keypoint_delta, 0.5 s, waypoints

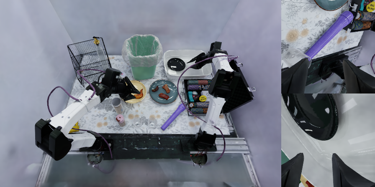R 366 745 685, -37 76 53, 45 65 -61, 35. L -41 644 371, 60 69 40, 65 -72 26, 41. Camera 848, -2 87 50, 100 2 0

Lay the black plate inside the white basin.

R501450483496477522512503511 L500500500503497501497503499
